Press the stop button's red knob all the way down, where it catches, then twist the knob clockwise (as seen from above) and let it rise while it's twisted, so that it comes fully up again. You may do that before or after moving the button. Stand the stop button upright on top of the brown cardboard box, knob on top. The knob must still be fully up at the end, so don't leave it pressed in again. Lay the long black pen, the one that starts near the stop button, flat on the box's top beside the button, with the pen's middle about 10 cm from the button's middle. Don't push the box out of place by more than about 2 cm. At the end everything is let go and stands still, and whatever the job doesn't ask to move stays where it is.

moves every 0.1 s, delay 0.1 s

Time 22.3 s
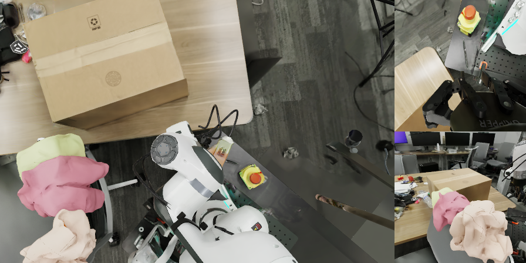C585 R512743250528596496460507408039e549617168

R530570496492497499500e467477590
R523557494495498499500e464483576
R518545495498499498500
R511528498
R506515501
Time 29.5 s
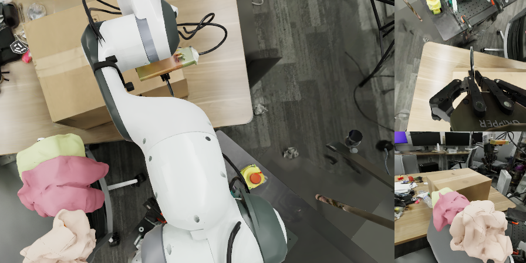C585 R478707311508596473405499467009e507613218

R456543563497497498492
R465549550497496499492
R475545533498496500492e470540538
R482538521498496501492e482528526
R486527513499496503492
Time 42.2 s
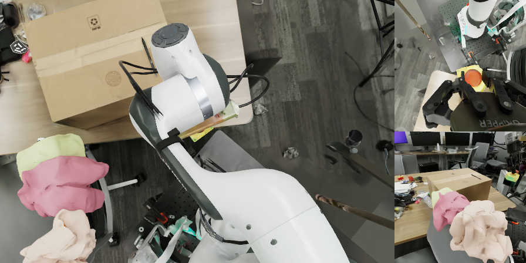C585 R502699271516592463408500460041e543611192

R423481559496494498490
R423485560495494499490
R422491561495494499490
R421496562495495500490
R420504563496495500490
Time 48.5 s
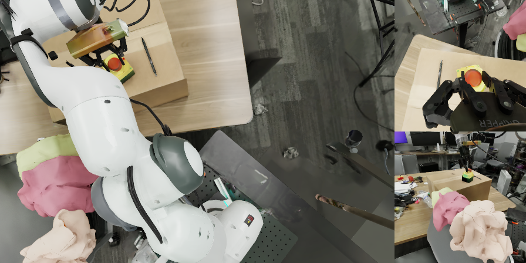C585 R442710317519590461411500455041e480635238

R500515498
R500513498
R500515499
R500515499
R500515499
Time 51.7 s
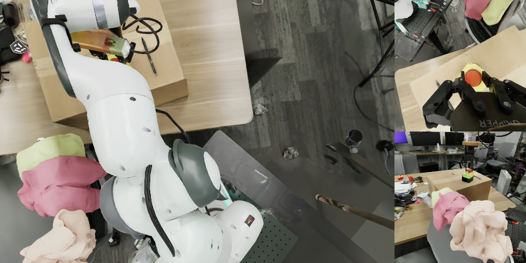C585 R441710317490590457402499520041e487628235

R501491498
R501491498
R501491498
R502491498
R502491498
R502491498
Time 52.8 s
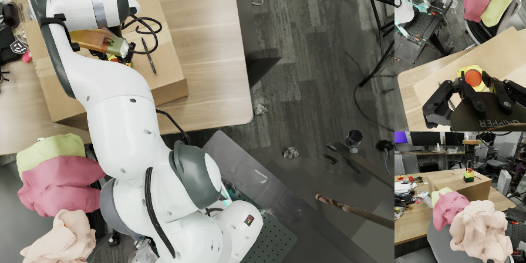C585 R442708316491590456402501522041e487628235

R499499503
R499499503
R499499503
R499500503
R500500502
R500501502
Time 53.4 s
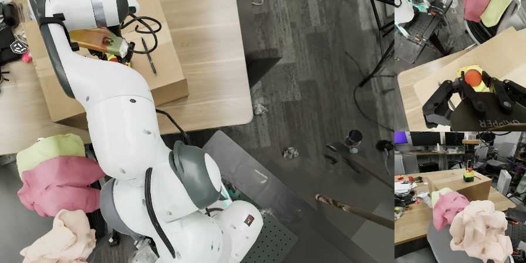C585 R442708316491590457402500522041e487628235

hold
hold
hold
hold
hold
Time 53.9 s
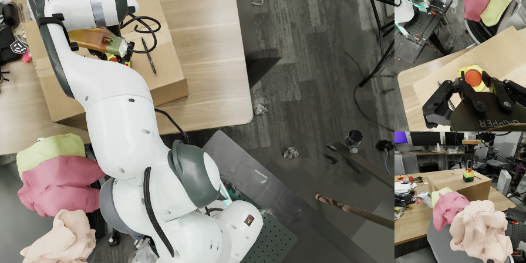C585 R442708317491590457402501522041e487628235

hold
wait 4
R500500499500499501523
R500500499500499501523
R500500499500499501523
R500500499500499501517
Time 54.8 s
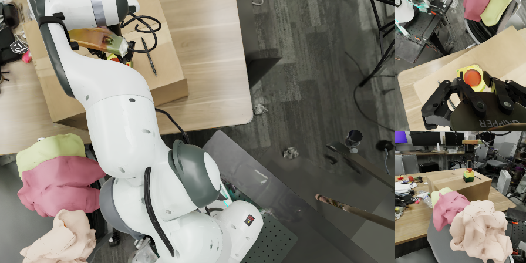C585 R442708317491590457402501522050e487628235

R501490502501500500514
R502480505502500500507
R503465510508500499512
R505454513513500497507
R505454511514500496509
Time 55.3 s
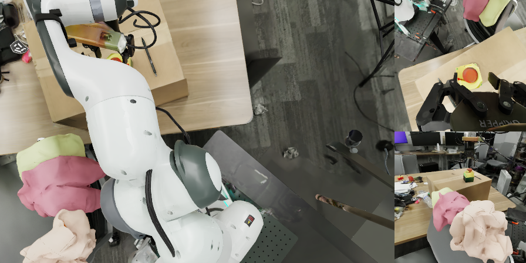C585 R442702319491591460402499521073e487628235

R504459509514501496500
R501475505510502497500
R501491504506502497500
R501501503504502497500
R501506503503502497500
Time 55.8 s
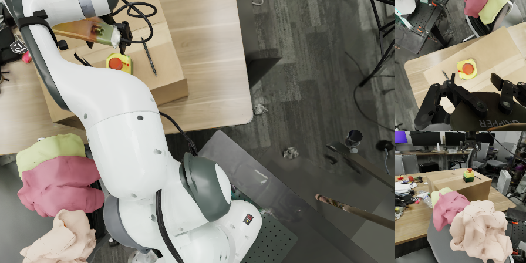C585 R443689321493595471402498519079e490623231

R501506503503502498500
R500506503502502498500
R500506501
R501505500
R501503500
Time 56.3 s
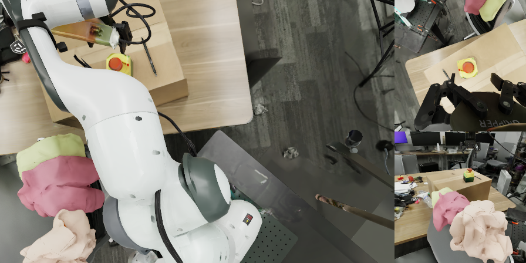C585 R443690322494596472402500520079e490623230

hold
hold
hold
hold
hold
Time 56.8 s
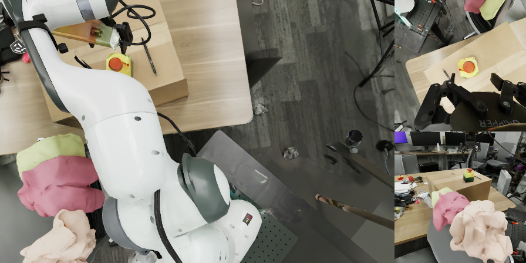C585 R443690322495596473402500521079e490623230

hold
hold
hold
hold
hold
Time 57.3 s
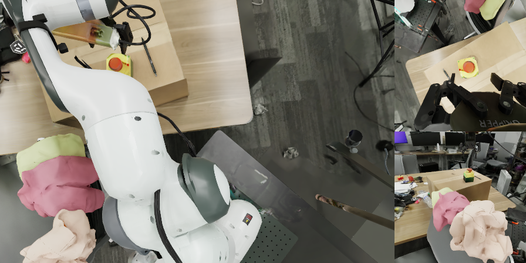C585 R443690322495596473402500521079e490623230

hold
hold
hold
hold
hold
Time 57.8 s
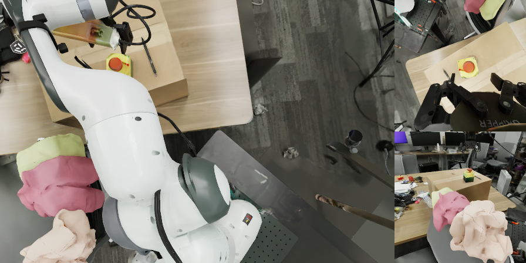C585 R443690322494596473402500521079e490623230

done
